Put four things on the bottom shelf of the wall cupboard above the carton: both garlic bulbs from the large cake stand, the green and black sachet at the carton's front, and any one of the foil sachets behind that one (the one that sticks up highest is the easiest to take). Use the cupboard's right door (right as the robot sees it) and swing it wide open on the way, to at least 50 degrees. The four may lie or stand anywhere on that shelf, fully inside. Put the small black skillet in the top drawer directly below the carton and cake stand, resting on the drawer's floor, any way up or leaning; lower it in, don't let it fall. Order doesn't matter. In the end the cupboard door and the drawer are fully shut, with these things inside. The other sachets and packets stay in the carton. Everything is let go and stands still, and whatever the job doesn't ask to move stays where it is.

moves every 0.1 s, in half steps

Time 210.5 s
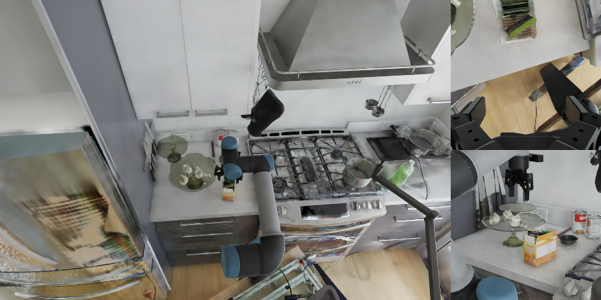C547 R508802473499600500598501478085

R495486509503506503460
R492472516506512505460
R479438535514526511460
R470410553520538516490
R460380571527552524462
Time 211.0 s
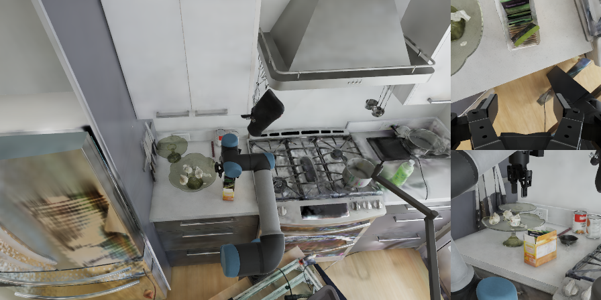C547 R506795476495600505595506470053

R454358584533562529477
R451344592536570532490
R448336595537574533491
R447332596539576535500
R446330598539576535500
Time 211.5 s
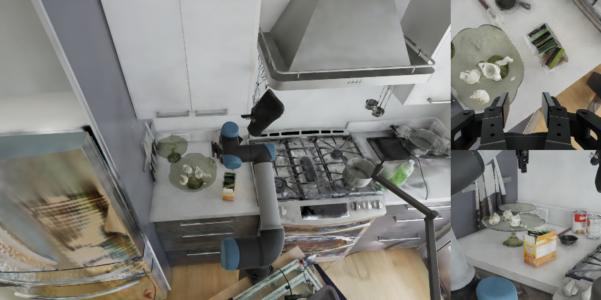C547 R499772490486595528576528442036

R446330598540576536500
R444330599540576536500
R444330599540576536500
R445330602539576537500
R445336602538574536500
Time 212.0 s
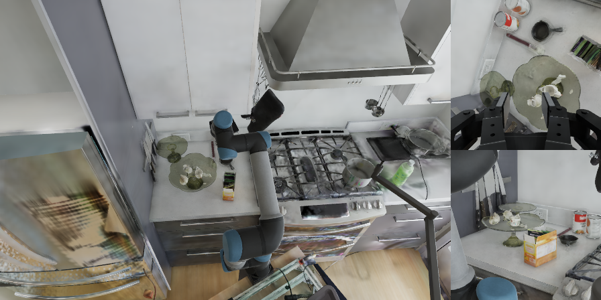C547 R491746505486584553541554426036

R445342602536570535500
R446370601531560528500
R446398598527552524500
R452440590519536518500
R456474583513524513500
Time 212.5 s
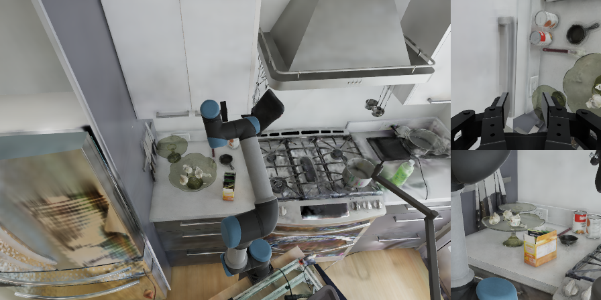C547 R483728520493573569510569428036

R469494560508512506500
R478502539503506503500
R488504521
R493504512
R495504506
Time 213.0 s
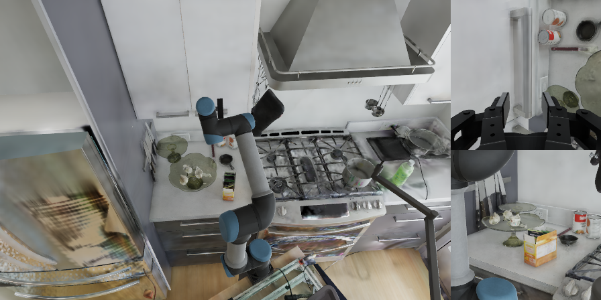C547 R480727526494571570506571430036

R497502503
hold
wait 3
R493516512
R485530524
R474550541
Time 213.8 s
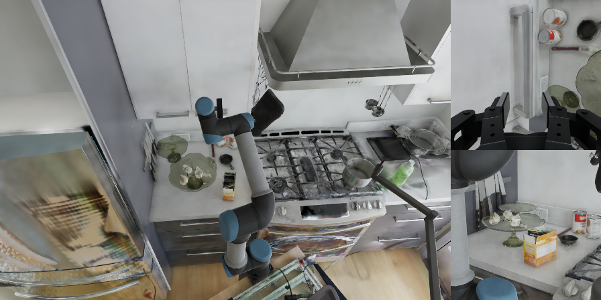C547 R479729527494571570506571429036

R464568556
R467570559
R470568556
R478560552
R485554547
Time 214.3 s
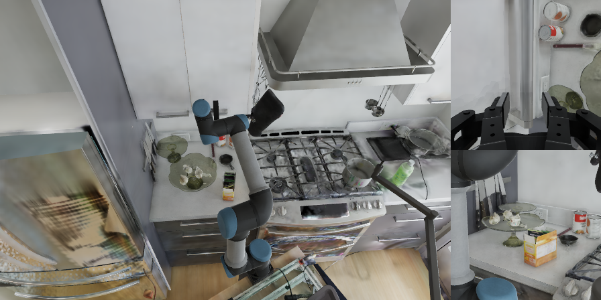C547 R474738535494571570506571430036

R492540535
R495530525
R499520514500500500488
R501512508500500500488
R501508506500500500488
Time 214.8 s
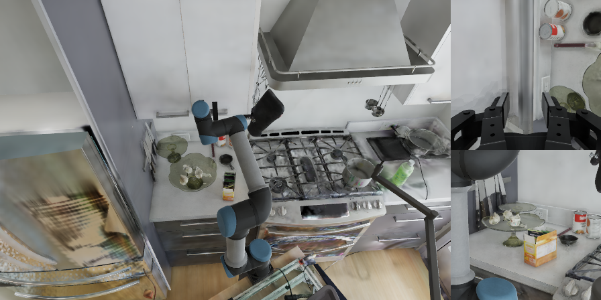C547 R473741539494571571506571430032

R502506504
R502506504
R502504501
hold
hold
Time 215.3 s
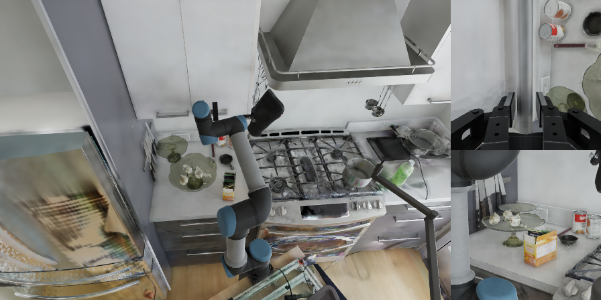C547 R474742539494571570506571430024

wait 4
R503498490500496500500
R505498481500492500500
R509498466500486497500
R514498455500480497500
R528498425502466494500
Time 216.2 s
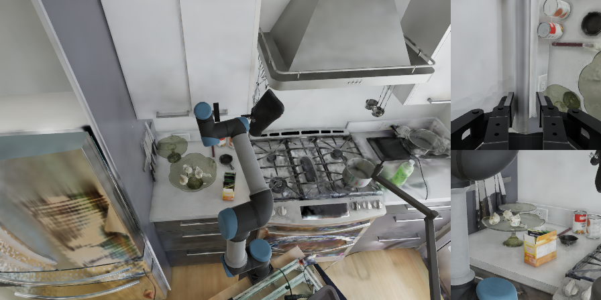C547 R475742536491571570510570430024

R541498399502454491500
R560498376503442490500
R574498362505434488500
R593498359505430488500
R604498360506428489500
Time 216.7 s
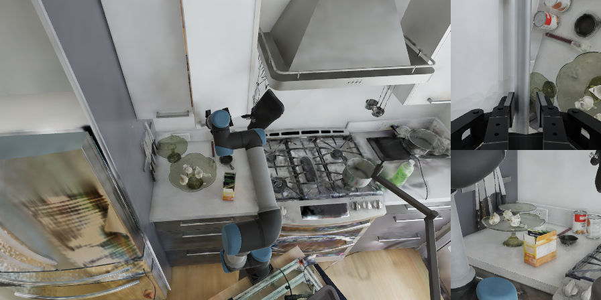C547 R484742518475571565534570437024

R617498371506426489500
R625496380508426491500
R628496398509430492500
R626496412509434492500
R622494430509438495500
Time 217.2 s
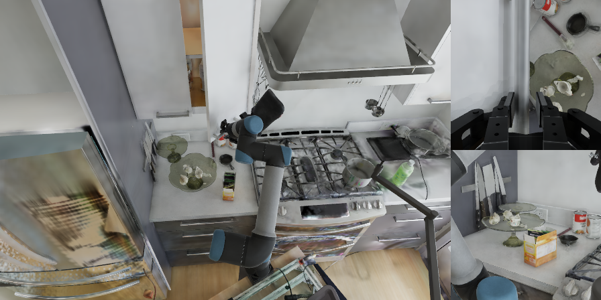C547 R504742501456572554559568457024

R621494441509442495500
R623494454511444496500
R630494462511442496500
R642496475511438496500
R655496482514432496500
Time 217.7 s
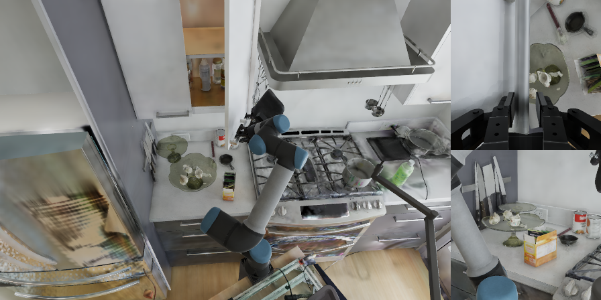C547 R523742495444572541571567479024

R666498496514428496500
R671500509514426496500
R655500516513432497500
R633500521511442499500
R593500516508460499500
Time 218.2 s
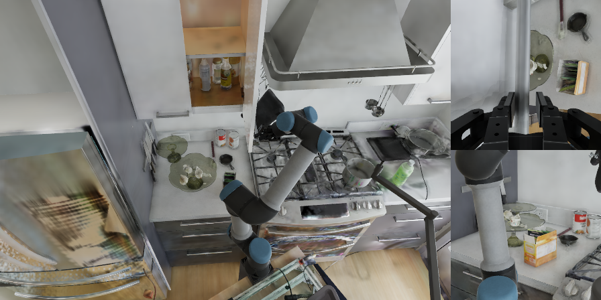C547 R546742496434571524574566509024

R559502510506474499500
R532502505503486500500
R516502503501492498500
R509500502
R504500501
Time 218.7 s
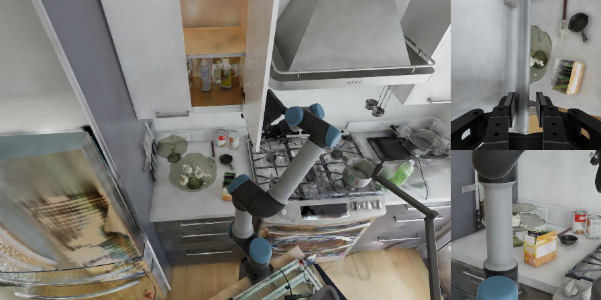C547 R551742497432571520573566517024

hold
hold
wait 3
R512486495
R526472490
R541456487
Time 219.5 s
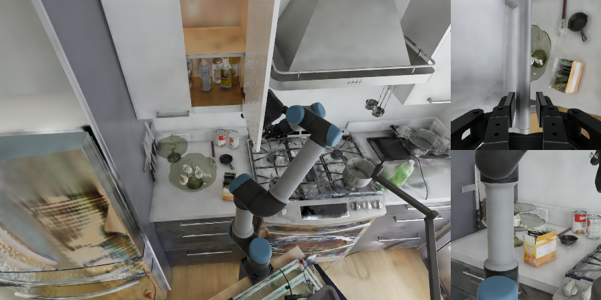C547 R552740497432571519574565518024

R554446485500502500500
R565460499497514503500
R572476513495524503500
R579510533492540504500
R582536549489554507500
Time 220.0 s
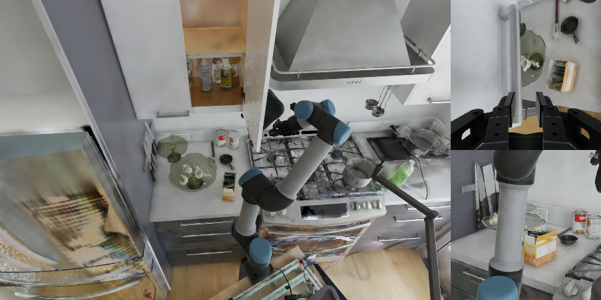C547 R562736497433571524574566510024

R565580543486568504500
R546614532483578504500
R516646508483582502500
R493670486483584502500
R471684466484582500500
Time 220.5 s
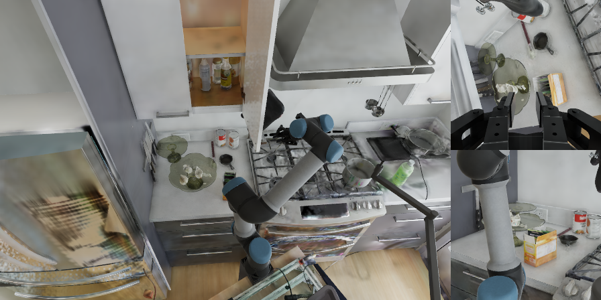C547 R568752501445573541570567475024

R456692453483578499500
R438692446483576496500
R425692443481572495500
R407684447481568492500
R392678452479564491500
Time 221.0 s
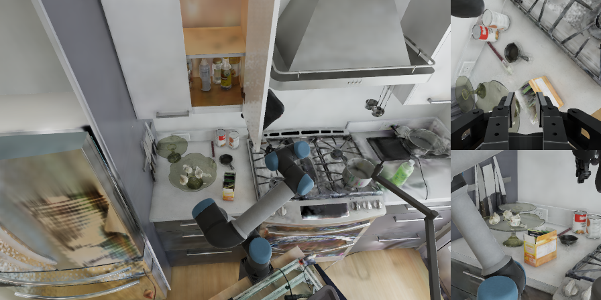C547 R558780493466579551556561444024

R374664461479558488500
R362652467479554485500
R347636475477548484500
R335624481478544482500
R330618487478538482494
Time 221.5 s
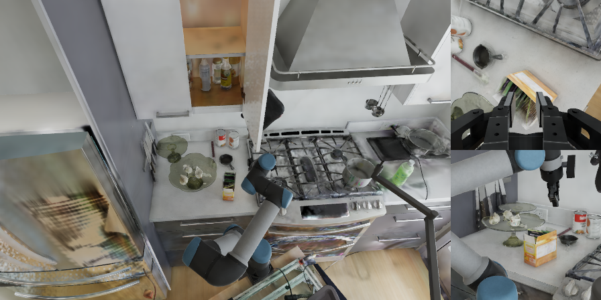C547 R537803489486588546543548423024

R326616492480536481494
R348610499483530483494
R371604506486524486490
R407596512490516490500
R439590517494510495500
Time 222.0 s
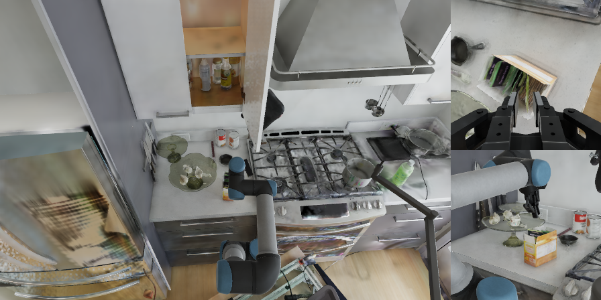C547 R516818489499592539534537414016

R466568513497504497500
R482546509
R491528505500500500505
R496516502500500500505
R497510500500500500505
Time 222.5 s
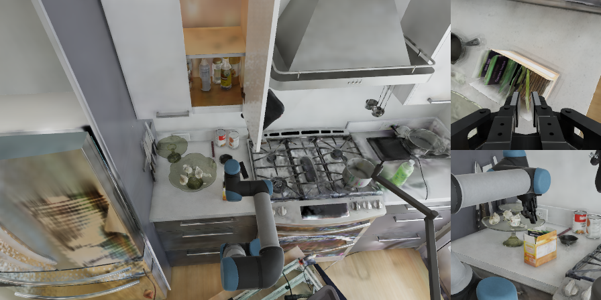C547 R512825491500592539534536413015

R500508500500500500505
R500506500
hold
hold
hold
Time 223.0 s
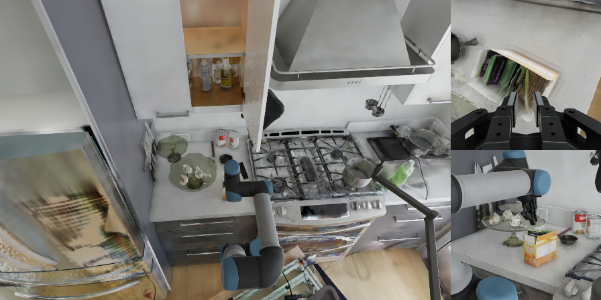C547 R512826491500592538534536413019

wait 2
R501516506
R498532512500502500500
R499542514
R497546516
R497546516
R496544515
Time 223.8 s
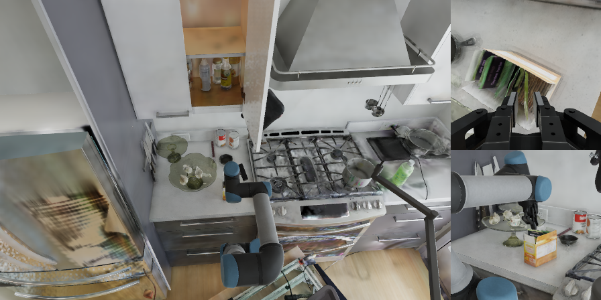C547 R512832493500592538533536413019

R494542513
R494540513
R495530509
R496520507
R497512503500500500482
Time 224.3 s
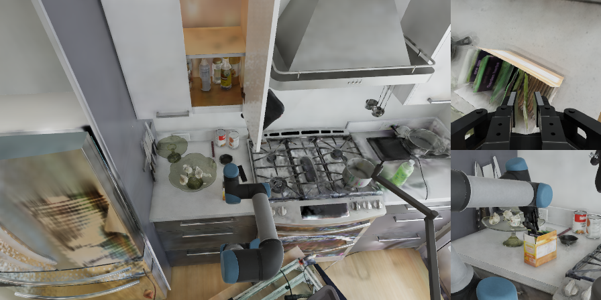C547 R511837495500592538533536413019

R499506502500500500482
R499502502500500500482
hold
R500500500500500500491
R500500500500500500495
